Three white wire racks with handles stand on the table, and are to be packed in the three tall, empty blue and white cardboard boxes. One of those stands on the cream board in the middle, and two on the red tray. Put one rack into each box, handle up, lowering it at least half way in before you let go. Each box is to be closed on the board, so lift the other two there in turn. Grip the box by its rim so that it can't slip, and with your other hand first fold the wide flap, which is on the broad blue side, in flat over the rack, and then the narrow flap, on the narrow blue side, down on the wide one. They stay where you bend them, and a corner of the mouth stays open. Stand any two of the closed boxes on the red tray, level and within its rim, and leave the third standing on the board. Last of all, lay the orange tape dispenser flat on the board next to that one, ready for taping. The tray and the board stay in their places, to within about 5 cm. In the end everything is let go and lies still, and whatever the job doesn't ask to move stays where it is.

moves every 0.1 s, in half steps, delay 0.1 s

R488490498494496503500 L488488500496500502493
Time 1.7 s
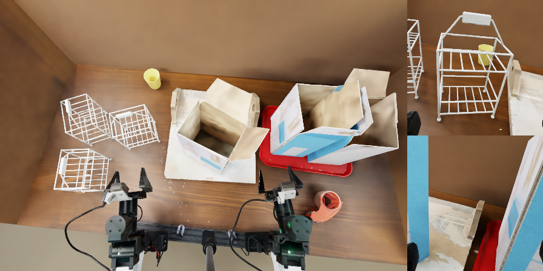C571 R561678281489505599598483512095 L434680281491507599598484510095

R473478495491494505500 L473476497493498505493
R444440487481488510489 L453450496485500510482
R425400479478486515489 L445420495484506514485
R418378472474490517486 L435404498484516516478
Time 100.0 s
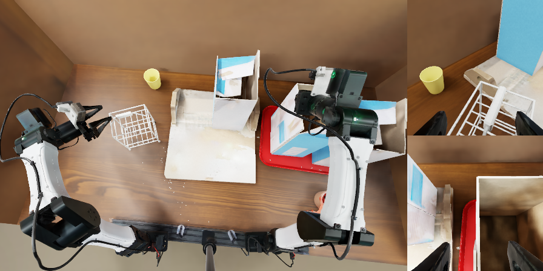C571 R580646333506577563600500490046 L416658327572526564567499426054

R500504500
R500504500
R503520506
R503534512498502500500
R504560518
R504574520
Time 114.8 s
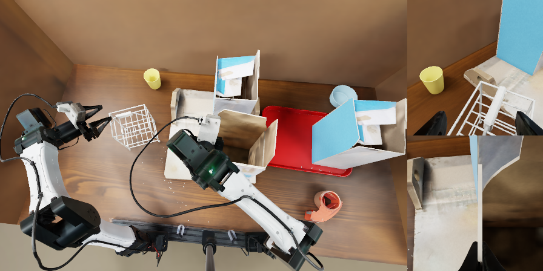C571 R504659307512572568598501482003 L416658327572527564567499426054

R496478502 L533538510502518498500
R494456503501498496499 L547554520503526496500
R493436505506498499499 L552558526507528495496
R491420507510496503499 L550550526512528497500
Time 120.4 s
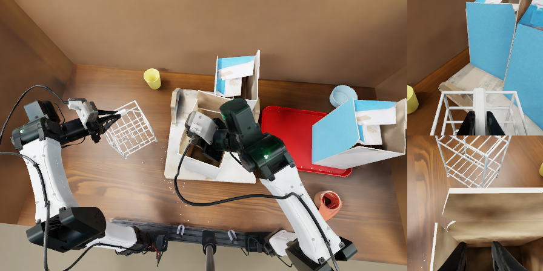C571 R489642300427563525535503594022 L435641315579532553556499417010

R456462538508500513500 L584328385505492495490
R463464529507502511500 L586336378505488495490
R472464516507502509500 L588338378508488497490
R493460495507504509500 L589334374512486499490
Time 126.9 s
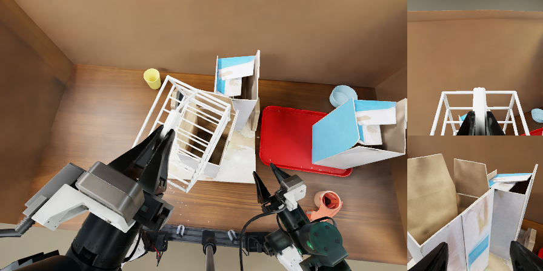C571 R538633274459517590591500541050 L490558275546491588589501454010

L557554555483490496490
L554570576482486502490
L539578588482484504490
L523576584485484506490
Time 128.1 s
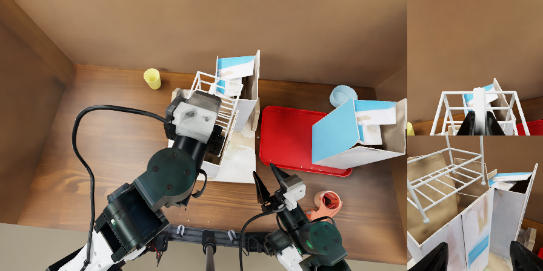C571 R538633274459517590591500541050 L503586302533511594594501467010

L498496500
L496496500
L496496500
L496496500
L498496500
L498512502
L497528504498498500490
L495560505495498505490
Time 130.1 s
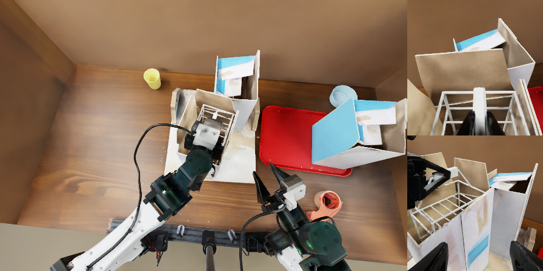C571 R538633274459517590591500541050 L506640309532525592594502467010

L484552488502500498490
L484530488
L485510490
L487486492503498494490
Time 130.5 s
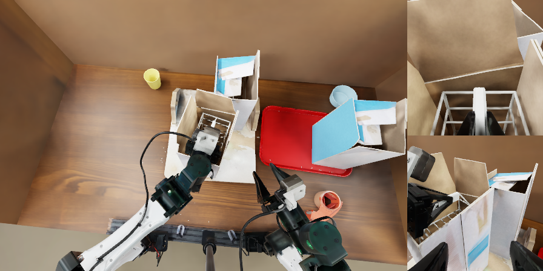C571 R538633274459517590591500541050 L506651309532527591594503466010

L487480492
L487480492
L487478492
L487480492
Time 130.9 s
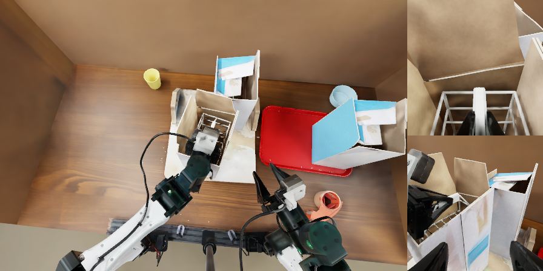C571 R538633274459517590591500541050 L506651309532526591594501466010

L487480492
L489480491
L491484493
L496494497
hold
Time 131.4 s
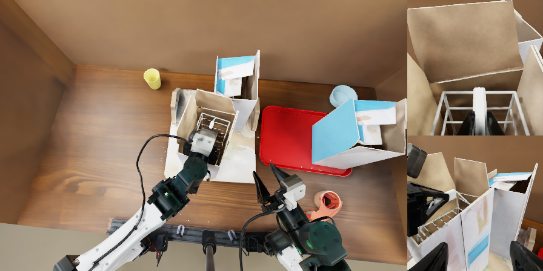C571 R538633274459517590591500541050 L505648308532524591594500467010

hold
hold
L498504500500498502520
L498502500500498502520
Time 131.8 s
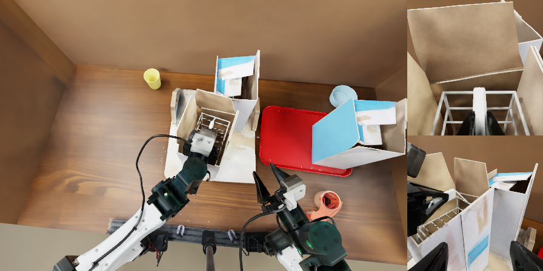C571 R538633274459517590591500541050 L504648308532524592594500467012

L500508500499500504515
L509534505493502509500
L513540506491502509500
L513540506491502509500
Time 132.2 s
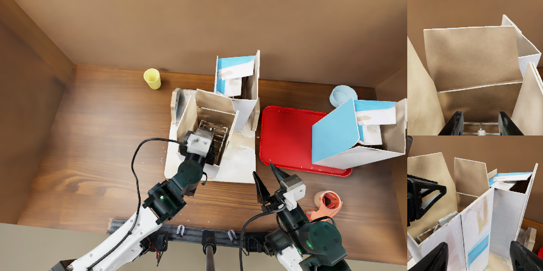C571 R538633274459517590591500541050 L503643307532519593595498468029

L508518497493502509500
L502488486497502504500
R495502509492504499500 L492452467498506502500
R490504515484510500500 L482424452500510500500
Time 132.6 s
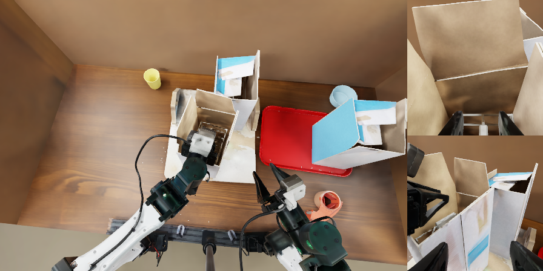C571 R538634274459518590591500541050 L503648307530527591595502468029

R477498529472526501500 L462414418496526500490
R474482537468540504500 L449416396490542503490
R473478544468558504500 L438432395487550506486
R478478547470570504500 L435442411487552506491
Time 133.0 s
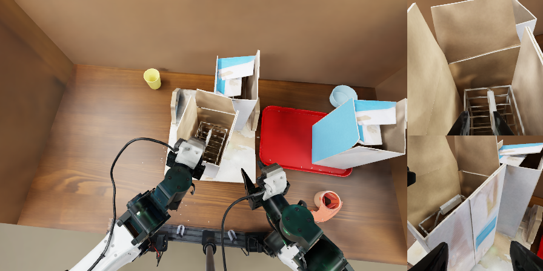C571 R530639278466540585593502536050 L493641294536538585591506459017

R471478544476578505500 L436464443487548510491
R467474540485582508500 L439476467487546510495
R458476535495582511500 L440486505487548512493
R452474534504580516500 L442492533489550509500
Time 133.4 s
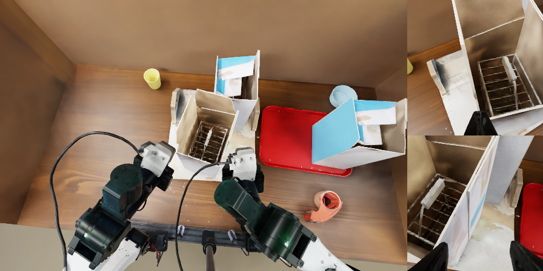C571 R522644283500563578600493506050 L475637288542551575585506448001

R458484535510568519500 L467496561493556505500
R464498537515556520500 L493506573494560503500
R485512538513538521500 L527506587500562496500
R497522539512522517500 L546498591503560492500
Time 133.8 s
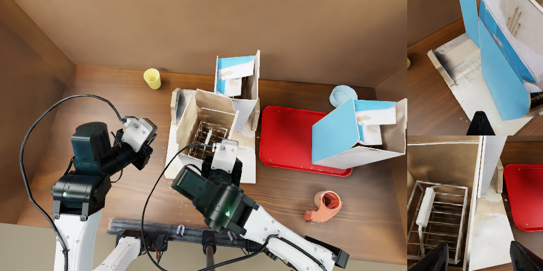C571 R515648288525566571596492473050 L465640304552563558573503431000

R507532539508512513500 L560494577505554489500
R521544536500508504500 L562496563505546489500
R519528526 L553492538505536489500
R516514514 L547486518505528489500
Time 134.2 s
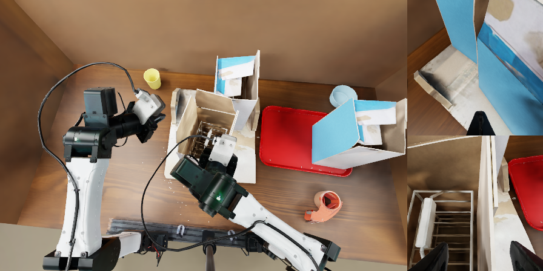C571 R515656294526566571594499467050 L471642318564562545558500418000

R511504505 L538486501505522491500
R508502501 L532486494505516491500
R506502501 L525490491503514492500
R508502501 L521492491501512492500
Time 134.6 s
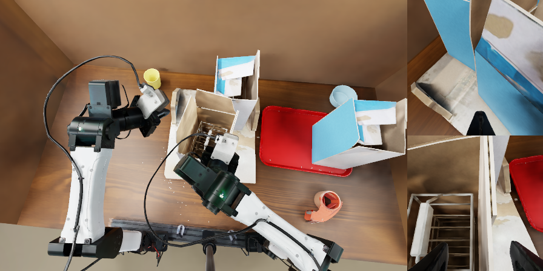C571 R516656295525565572594500467050 L473641319566561543554501416000

R506502501 L521492493501510494500
R506500499 L519494494501510494500
L517496494499508494500
L510498497500506496500
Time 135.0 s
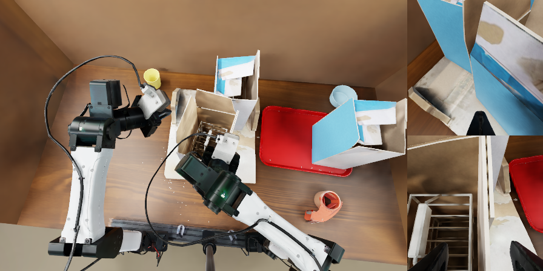C571 R516656295525565571595499468050 L475641318569559541551501414000

L506500497
hold
hold
hold
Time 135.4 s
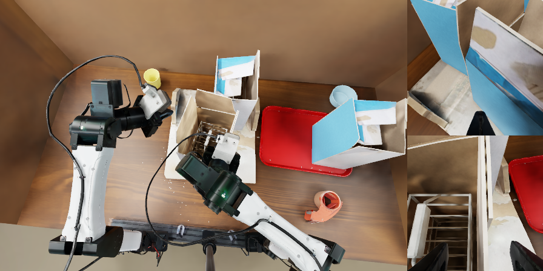C571 R517656295525566571595499468050 L475640318571559540549500413000

hold
R500500500498500500460
R500500500498500500460
R500500500498500500472
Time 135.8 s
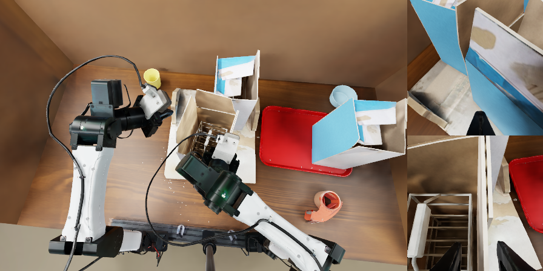C571 R517656295525566571595499468020 L475640318571558540549500413000

R498498502500500500490
R496500500
R496500500
R496500500
R496500500 L512498499498502502500
R496500502 L528498495
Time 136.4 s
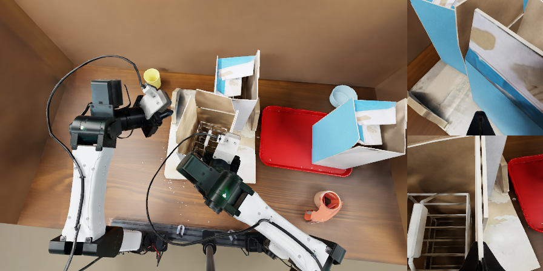C571 R517656295525566571595499468002 L476641317571559539549499413000

L550496494499506506500
L564498492497506508500
L567508490494502515500
L563522488489496522500
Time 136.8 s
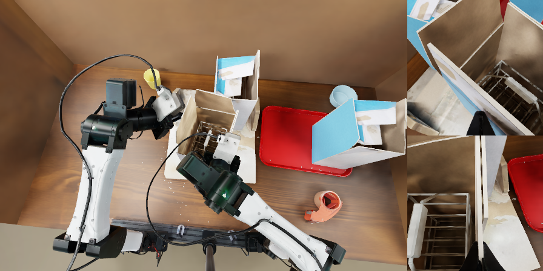C571 R517656295525566571595499468002 L486639314572560534542501409000

L553540491485492526500
L546552494486488530500
L532568498487486528500
L524574501489486528500
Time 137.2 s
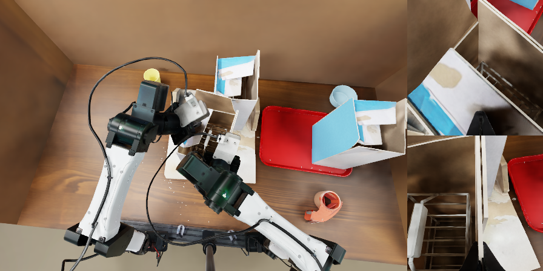C571 R517656295525566571595499468002 L499645309564572527539499408000

L512582502491486523500
L507588505492488519500
L497574504494490515500
L492548501495490511500
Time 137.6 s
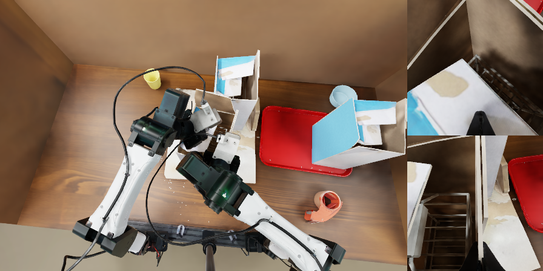C571 R517656295525566571595499468002 L503656309558577525541499409000

L490524503499492506500
L490522501497492508500
L482510504499494504500
L477496507502496498500
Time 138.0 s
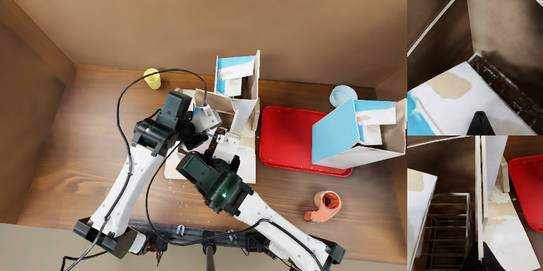C571 R517656295525566571595499468002 L503658309557578526541500409000

L462464515507498489500
L450432520509502479500
L447414525513504472500
L457406528518508469500
L460434537518510466500
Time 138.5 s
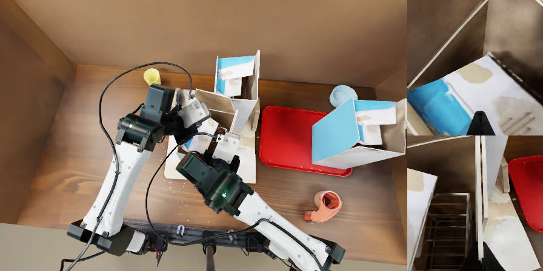C571 R517656295525566571595499468002 L495648313565570529542499409000

L457456556518512464500
L449474575515514460500
L448488585513516458500
L460490580513516462500
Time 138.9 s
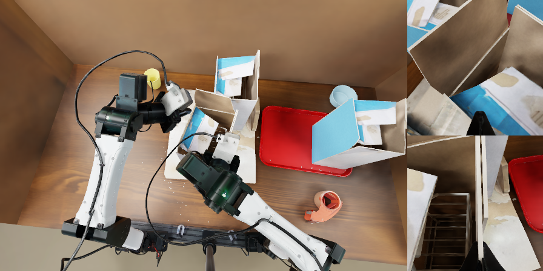C571 R517656295525566571595499468002 L488643323576556532539500408000

L472484564514514466500
L504478564512514470500
L525478573511514472500
L536490576505512477500
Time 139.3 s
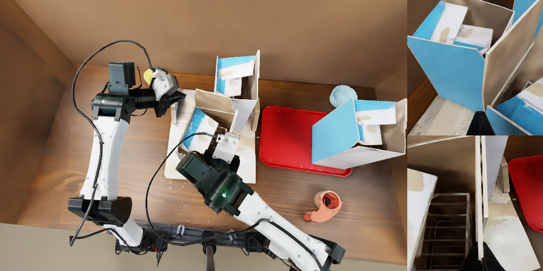C571 R517656295525566571595499468002 L486641337587540530532503405000

L539500572500508480500
L548500544496506484500
L555496519497506488500
L562492496495502493500
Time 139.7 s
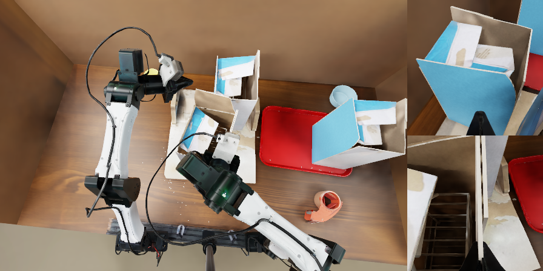C571 R517656295525566571595499468002 L491643346590533528529502404000

L565494488495500495500
L550506484490498497500
L530498484492494499500
L503482473498492500500
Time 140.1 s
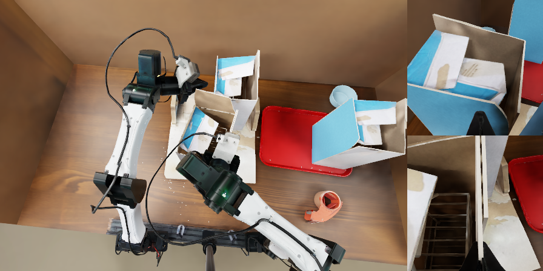C571 R517656295525566571595499468002 L503645345592531524525500403000

L485476462500492502500
L478478440501492506500
L475484429501494508500
L474494423500492518500
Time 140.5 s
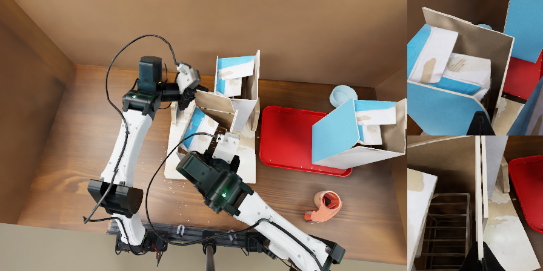C571 R517656295525566571595499468002 L503646339591533524527496404000

L478500422499490526500
L485506425497488543500
L493512430495486555500
L496516448497486559500
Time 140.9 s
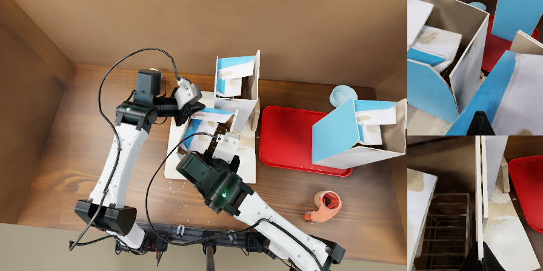C571 R517656295525566571595499468002 L501650322582553520530489405000

L494512467503484556500
L489524475504484550500
L491540479501482544500
L488536485502484534500
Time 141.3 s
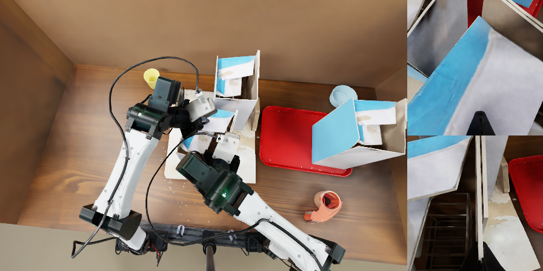C571 R517656295525566571595499468002 L504655315565573521534496406000

L484530486499484526500
L482522488496486519500
L483522492496488515500
L475510491495490509500
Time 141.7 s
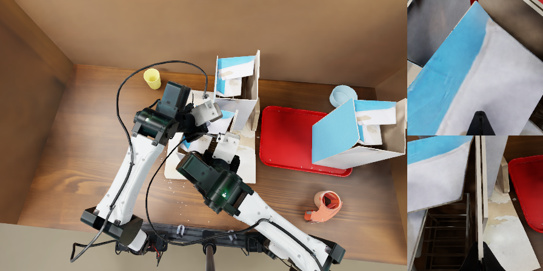C571 R517656295525566571595499468002 L504655314559577525538501408000

L466496488497490504500
L447468482500486500500
L433440478503484494500
R508464501513506504499 L421414482509482489500
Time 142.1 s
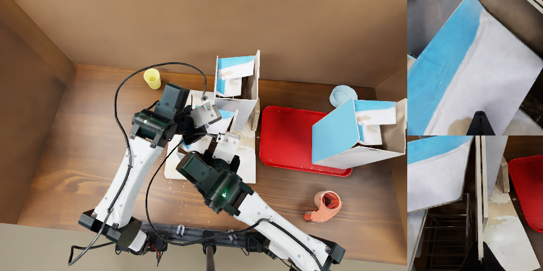C571 R517656295525566571595499468002 L501654311558578524539499408000

R517426504523510509499 L421400482510482483500
R518414498521510507499 L426392475514478480514
R523404489517510506499 L425390467517472478509
R523408487517508506499 L417406450519462477520
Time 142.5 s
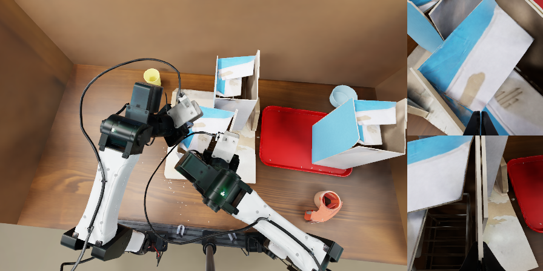C571 R517655295527567569595496468002 L489642309559573533548500412007

R515418490517506510499 L407430437516456480513
R510426497522506515499 L390474423510444483523
R510428499524508515499 L373508423508434483516
R512430499524508517499 L372532423506428485509
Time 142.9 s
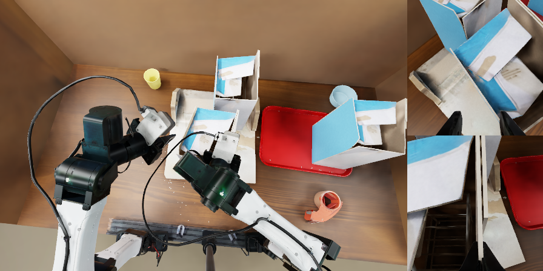C571 R518653293529568567594491468003 L475631298557562554566504425035

R512430499524508517499 L376540429508428487500
R512430499524508517499 L396540442506434487500
R512430499524508517499 L410540455505442489500
R512432500524508517499 L432534474501454492500
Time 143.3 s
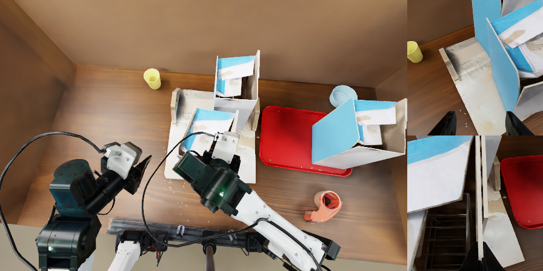C571 R517652292528568567595492469003 L456636283539552576588503452040

R517440504522508515499 L448528486499464494500
R520450501519508510499 L464518499500476496500
R519460504517506506499 L472514503500482498500
R513474504512506502499 L479512507498486498500
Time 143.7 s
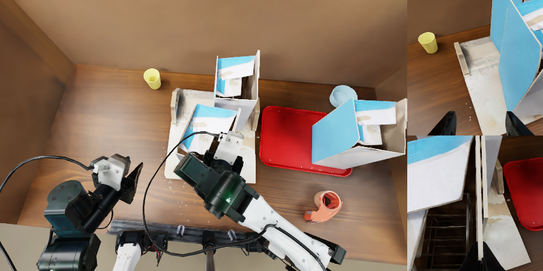C571 R518646292526565571594500467002 L452637280533550580592502461040

R507488505506504499499 L480510504498488500500
L480508504498488500500
R498504502 L480508504498488500500
R498508500 L484508502500490500500
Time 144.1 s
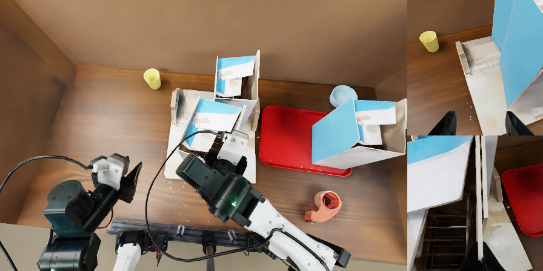C571 R519643293526563573594501465002 L451638281531550581593501463040

R498508500 L490506501500494500500
R498508500 L494504501
R498506500
R498506500
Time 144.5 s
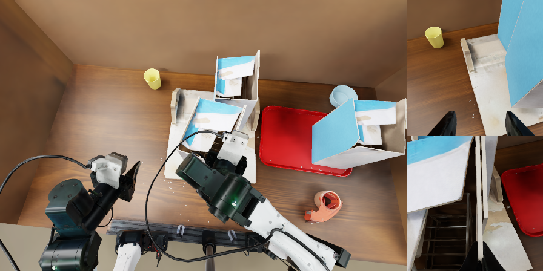C571 R519643293526563573594501465002 L450639281529551581594501466040

R498506500
R496506500
R496506500
R496506500
R496506502
R496506502
R496504500
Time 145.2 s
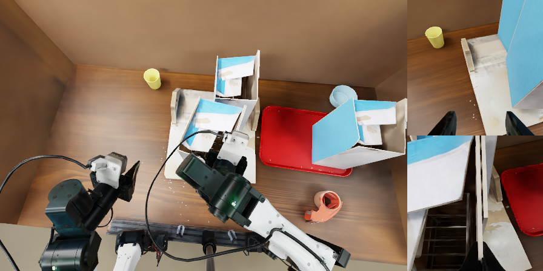C571 R519644293527563573594501465002 L450639281528551581594501466040

hold
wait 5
R508500497498496500499
R515500492496492500499
R538498485492486501499
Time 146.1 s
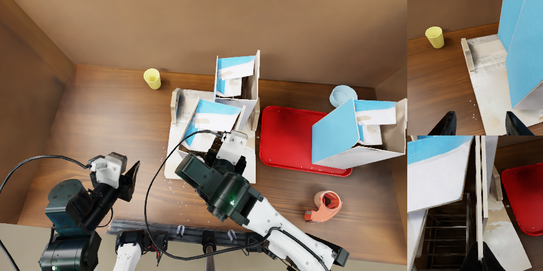C571 R519644293526564573594500466002 L450639281528551581594501466040

R562496476488482501499
R601492473488482501499
R624490476492480499499
R633492481494480499499
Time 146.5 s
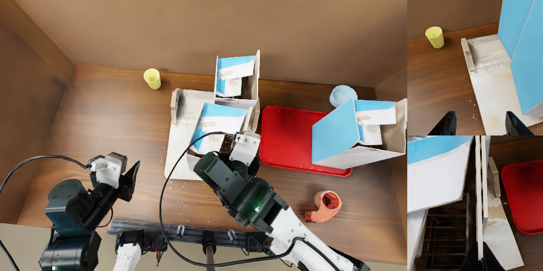C571 R528643291520567571595503470002 L450639281528551581594501466040

R629498480494478499499
R618508479494476499499
R602516481492470503499
R591522487493466505499
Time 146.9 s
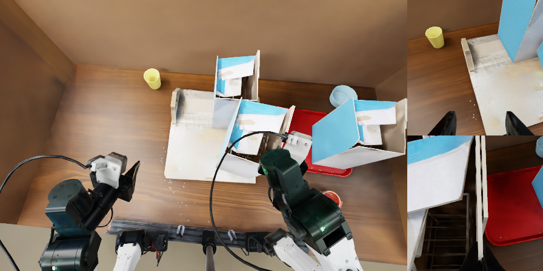C571 R556639289523565572594503467002 L450639281528551581594501466040

R580522494495462507499
R565524508497456508499
R553524522499452510499
R534524544504448514499
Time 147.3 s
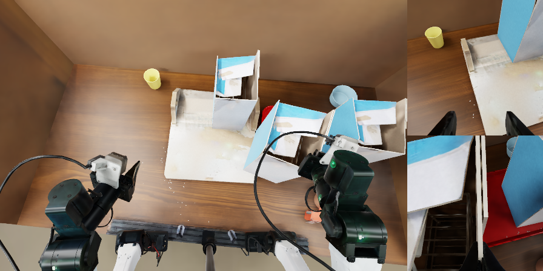C571 R585640287529567569592499461002 L450639281529551581594501466040

R520524566508444515499
R510530597510440519499
R506528614513438523499
R497520617517438522499
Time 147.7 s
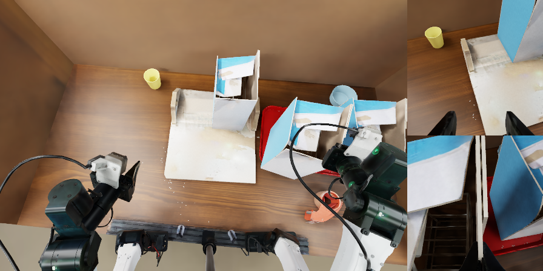C571 R599644295525568569594498467002 L450639281529551581594501466040

R488504614521440522499
R476484598527446519499
R468476587529450519499
R458484564527454519499
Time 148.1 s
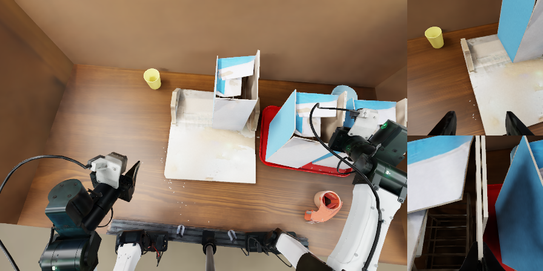C571 R608652311515569570598500479002 L450639281529551581594501466040

R450500551525458519499
R444512535523462519499
R439528528519464522499
R435544514509464523499
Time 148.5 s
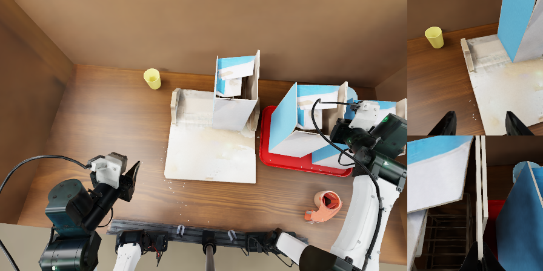C571 R610653317514565575598499482002 L450639281529551581594501466040

R435546508505466524499
R440542505505468522499
R446540505502470520499
R450544502499472520499
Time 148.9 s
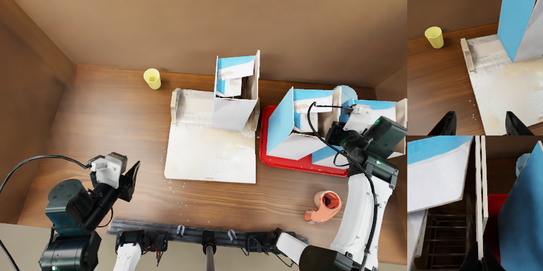C571 R609659316513567573598500482002 L450639281529551581594501466040

R449554498497472521499
R449552498497472521533
R449552498497472521533
R449554496495472521520
